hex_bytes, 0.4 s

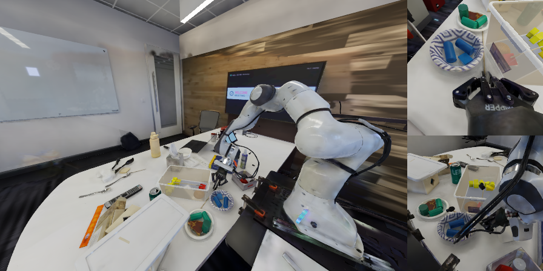R 102 633 658, -43 74 -52, -83 -11 54, 13. Camera 649, 1 34 94, 100 -3 0

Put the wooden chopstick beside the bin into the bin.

7F77F780C81C7F37FEFF9
